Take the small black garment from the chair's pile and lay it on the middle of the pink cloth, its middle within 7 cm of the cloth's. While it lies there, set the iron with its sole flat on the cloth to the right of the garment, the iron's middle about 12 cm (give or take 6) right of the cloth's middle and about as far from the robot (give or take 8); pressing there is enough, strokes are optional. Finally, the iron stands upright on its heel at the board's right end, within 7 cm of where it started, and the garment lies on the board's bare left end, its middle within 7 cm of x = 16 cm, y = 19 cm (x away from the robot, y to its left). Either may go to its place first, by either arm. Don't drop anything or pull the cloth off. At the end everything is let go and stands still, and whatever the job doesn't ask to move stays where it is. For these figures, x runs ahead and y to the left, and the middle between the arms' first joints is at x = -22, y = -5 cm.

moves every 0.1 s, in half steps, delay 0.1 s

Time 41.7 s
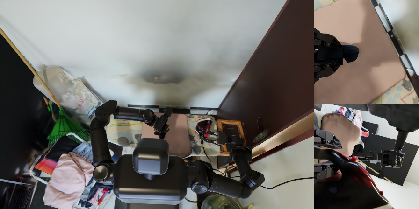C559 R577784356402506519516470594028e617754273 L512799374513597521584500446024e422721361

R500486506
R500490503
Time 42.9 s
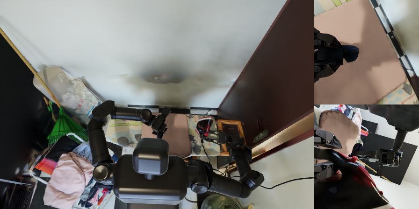C559 R577783357402505519517468593028e616755274 L506798375513597521584500446024e416721360

R500520500 L382504518
R500514500 L381504517e401482455
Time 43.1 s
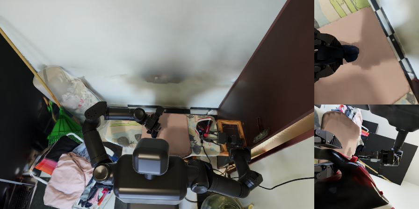C559 R577785357402505519517468593028e616757274 L495799377513597521585500447024e407720357

R500508500501500499514 L379504519e406482446
R500506497 L376502519500498500490
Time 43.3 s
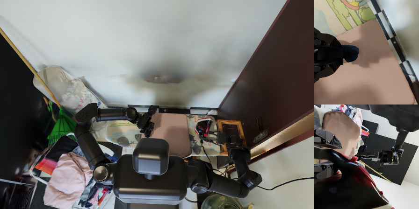C559 R577786357402505519517467593028e615758274 L483799379513597521585500447024e396719352

R508506497499500499514e505490507 L378504517
R515512492496498499507e506490508 L379504519
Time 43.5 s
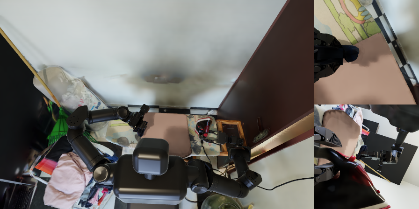C559 R577785358402504520517465592038e615758275 L470799381513597521585500448024e387718346

R530516487494500498500 L390512515499498501490
R541514483494502498500 L398518516
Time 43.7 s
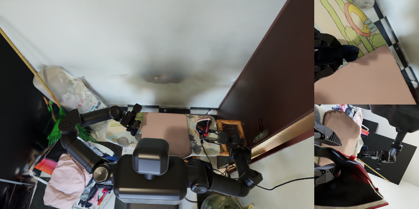C559 R580784357402503520517465592042e616757276 L458800382513597521585500448024e380719339

R546510469494510498500 L413528511
R546506458494520498500 L424536510
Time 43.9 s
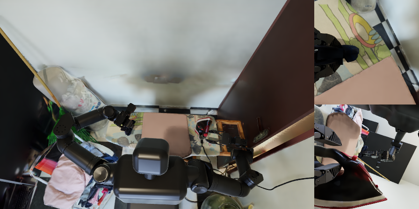C559 R584784356403503522520465591043e616755275 L448802384513597521585500448024e375720334

R536504441491530498500 L446538503
R528502429493536499500 L459538501
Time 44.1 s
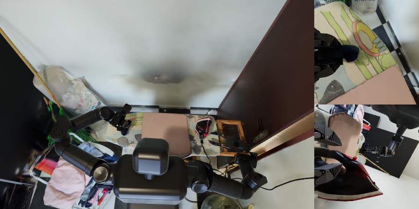C559 R589782353405503532529464589043e618750270 L441805385512597521585500448024e372722331

R517506435491528498500 L480530498500498500514
R511510448490518499500 L491522498500498500507
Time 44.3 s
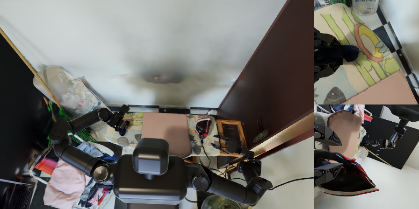C559 R592781347410503543540465585043e618744262 L438808385512597521586500449024e371723329

R504508474494508500500 L500514497500500500540e501494501
R499514486 L498508496497500500537e503492503
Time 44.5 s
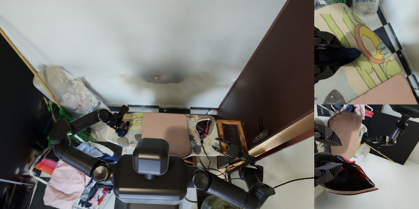C559 R593780344413503549545466583043e617742257 L437810385512597522586500449034e371724329

R498512493 L499496499499502501540
R498514493 L500490500500500500534
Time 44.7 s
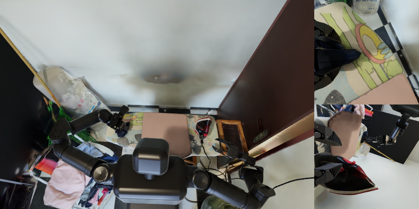C559 R593780343413503549545466582043e617741256 L437810385512597521586500449060e371723329

R497514492 L500468500500500500528
R498512493 L497450497500500500518
